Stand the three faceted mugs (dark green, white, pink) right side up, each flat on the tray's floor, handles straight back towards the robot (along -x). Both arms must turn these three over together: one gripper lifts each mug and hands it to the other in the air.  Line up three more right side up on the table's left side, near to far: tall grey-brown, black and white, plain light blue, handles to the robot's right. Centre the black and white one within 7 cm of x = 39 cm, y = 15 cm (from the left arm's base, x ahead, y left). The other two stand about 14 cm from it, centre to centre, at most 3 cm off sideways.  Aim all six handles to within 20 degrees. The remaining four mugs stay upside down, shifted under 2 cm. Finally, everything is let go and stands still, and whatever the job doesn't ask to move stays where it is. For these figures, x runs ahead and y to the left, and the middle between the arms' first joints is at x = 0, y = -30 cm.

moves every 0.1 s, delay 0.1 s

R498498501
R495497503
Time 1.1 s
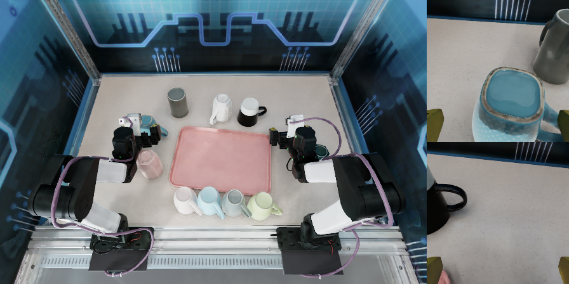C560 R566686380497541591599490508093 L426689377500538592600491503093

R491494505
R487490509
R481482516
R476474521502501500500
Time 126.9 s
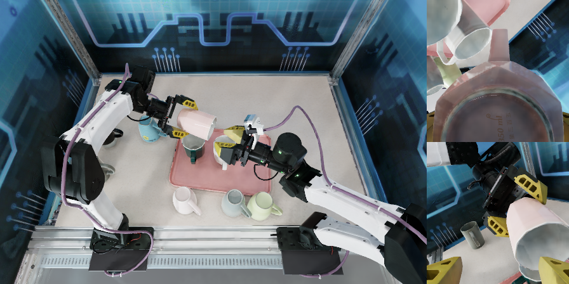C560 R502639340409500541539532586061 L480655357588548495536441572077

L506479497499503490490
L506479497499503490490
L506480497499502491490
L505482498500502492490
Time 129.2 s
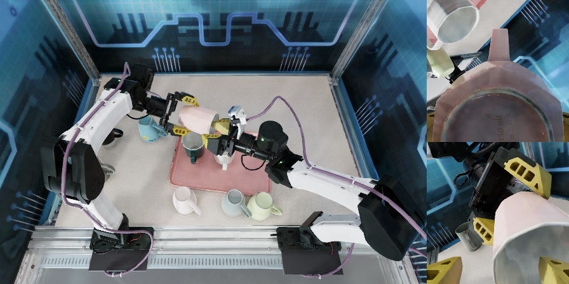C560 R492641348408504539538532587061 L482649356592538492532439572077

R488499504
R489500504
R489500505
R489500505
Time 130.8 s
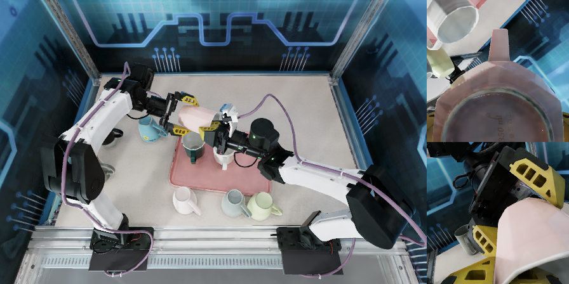C560 R487641349408503538537530588006 L482649356592538492532438572077

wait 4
L500500500500499501517
L500501500500499501517
L500501500500499501514
R501494499
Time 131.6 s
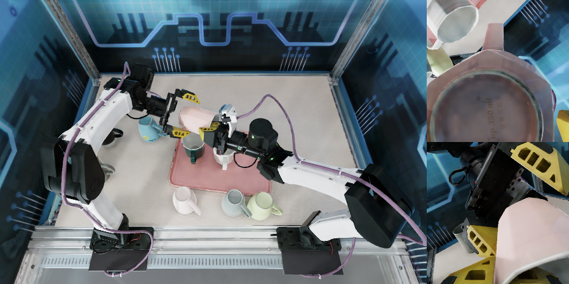C560 R487644350408506538538532587006 L482649356592538492532439573093

R501489498503500503495
R501489498503500503495
R507492498503500503495 L494500501
R514494497503500503495 L489499501
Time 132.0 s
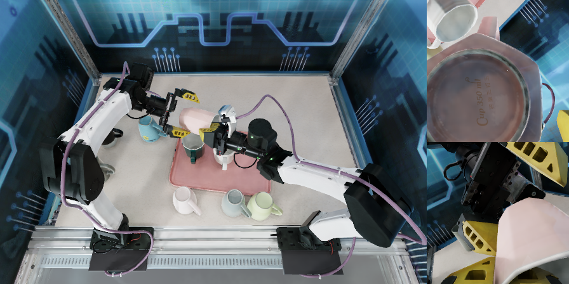C560 R487644350408506539538532587006 L482648356592538493531439572093

R525499496503500503495 L480495502
R535502494503499503495 L473492501
R537484495504502504495 L472494499499502501500
R532465495505503504495 L473501496497503502500
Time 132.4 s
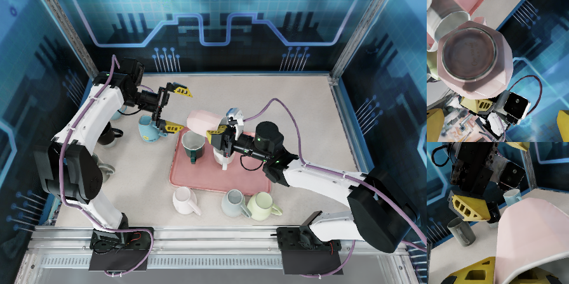C560 R494647350409508542542533585006 L475643358592539498530433569093

R523457493505503504495 L479507494494503501500
R522458493501505502495 L483513494496503503500
R521462497496507500495 L486515495499503505500
R522464500493509499495 L487515497502502506500
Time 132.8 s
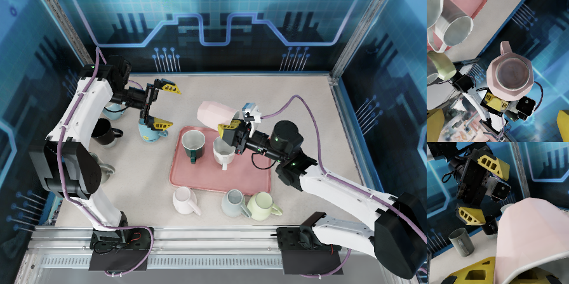C560 R502635348411501546544530585006 L468641358591541499531431566093

R529465501488514499495 L486517499506502509500
R534469502483518499495 L485518500509501510500
R534485504478520497495 L486518499511501511500
R532499506475521496495 L487517498513501511500
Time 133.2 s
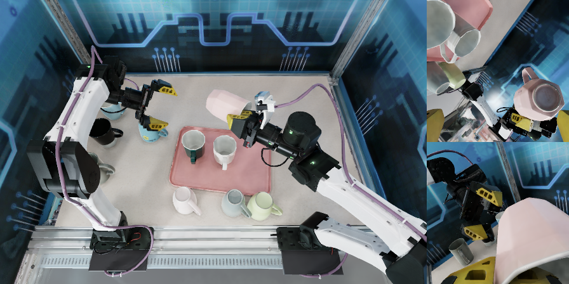C560 R509621347417504555553534578006 L464644359588547503536429560093

R528517510472521495495 L489517500514501511500
R526528510470520495495 L489518502515500512500
R524530510470519495495 L489519504514500511500
R521529510471519496495 L490519505514500511500
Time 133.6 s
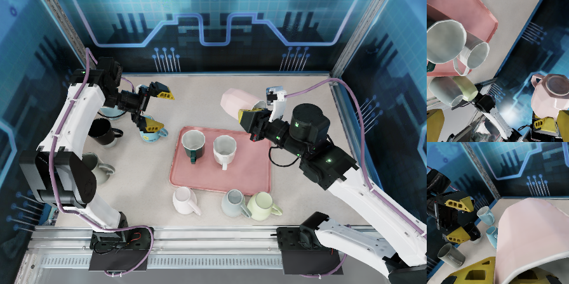C560 R517622350429521567567547557006 L462646358584554510543425550093

R519527511472519496495 L490518506514500511500
R520528510472519497495 L491518506514500511500
R520526507472520497495 L491517506514500510500
R522525506473520497495 L492516506514500510500
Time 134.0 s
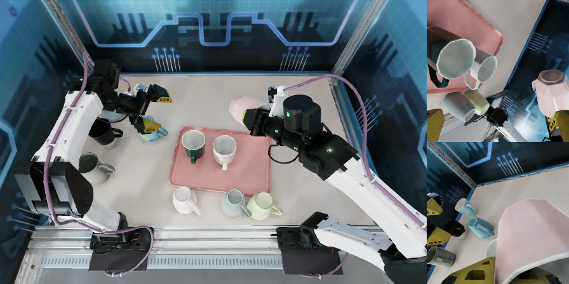C560 R521629354441541570577554533006 L459648359578559519549423541093

R523524504473520497495 L493516506513500510500
R524525502473521497495 L493515507512501510500
R526527501473521496495 L494515507512501509500
R526528500472522495495 L494515506511501509500
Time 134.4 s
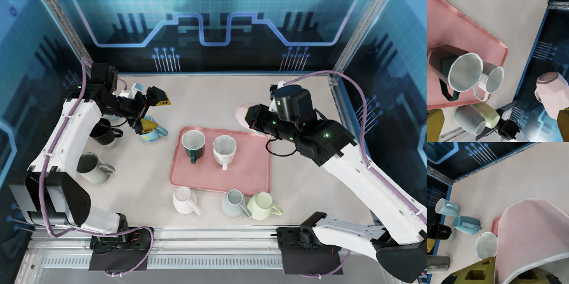C560 R525634357453557567582557508006 L457650360574562527554422533093

R527529498472522495495 L495515505510501509500
R528530496472523494495 L496513505510501508500
R528532493472523494495 L497512505509501507500
R528533492471523493495 L498513504508502507500
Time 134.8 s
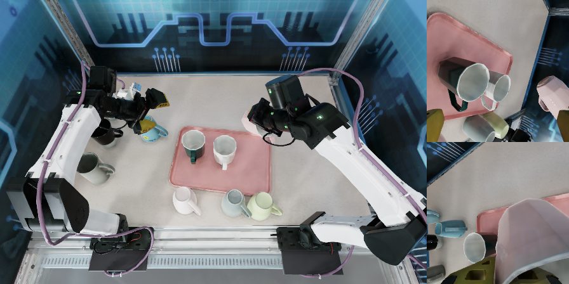C560 R529640359466572560582554482006 L455652361570564533558423527093

R528534490471523492495 L499512504507502506500
R528535489471523492495 L499511503506502506500
R527535486470523491495 L500511502505502505500
R526535484469523491495 L500510502505502505500
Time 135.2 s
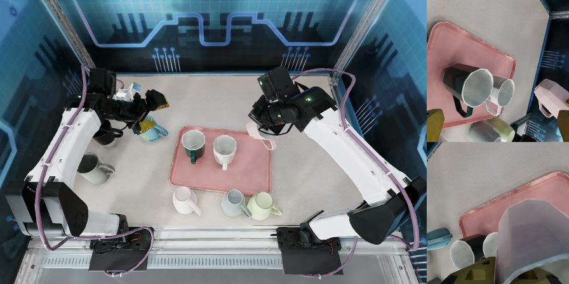C560 R533647361478585548579545458006 L454653362568564537560423523093

R524535483469523491495 L500511502504502505500
R524536480468523490495 L500511502503502505500
R522537478467523491495 L500511502503502504500
R520538476465523491495 L501511501503502504500
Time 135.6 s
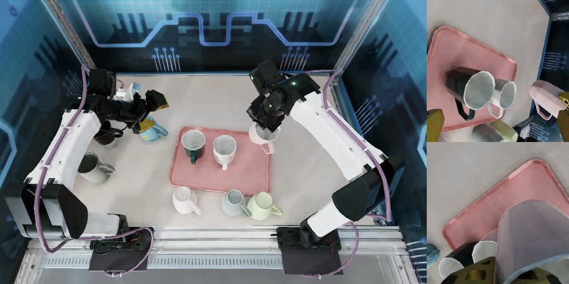C560 R535655363488593534571532437006 L454653362567564538561424521093

R518537473468520492495 L501511501502502504500
R517534470471516493495 L501509501502502503500
R517528468474513493495 L501509501502502503500
R517523468476512493495 L501508501501501503500
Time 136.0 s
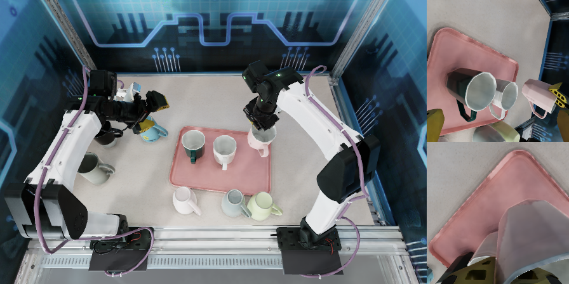C560 R535664364494598520562519424006 L454654362566565539562424520093

R517520469478510493495 L500506501
R517519469480508494495 L500503501
R518517469481507494495 L499502501
R518519469482507494495
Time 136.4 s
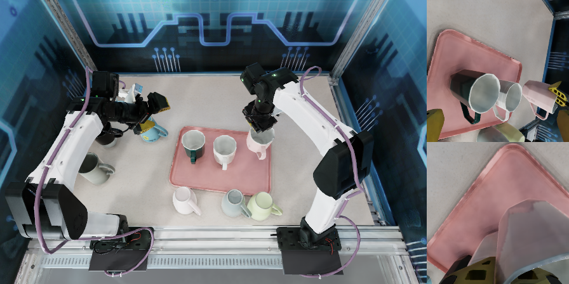C560 R535667364495599516558516420006 L454655363565566539564426518093

R518522469482506493495
R518523469482506493495
R517520471483505494495
R516517472483505494495
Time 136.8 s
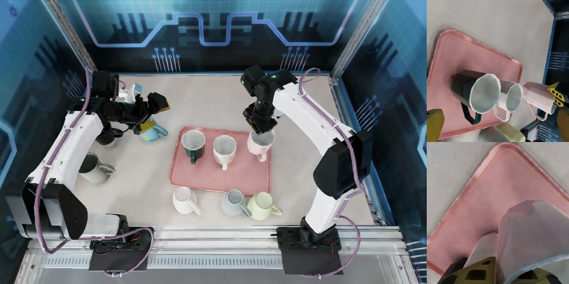C560 R536669363496599513557513419006 L454655363565566539565426518093

R516515472484505494495
R516515471483505494495
R516515471483505494495
R517515471483505494495
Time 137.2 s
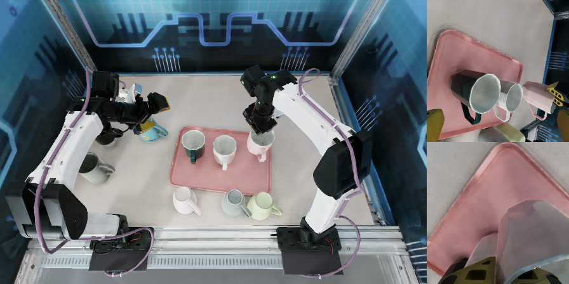C560 R536669363496599514557514419006 L454655363565566539565426518093

R516514473484504494495
R514511474486503494495
R512506475488502495495
R510502478490501495495
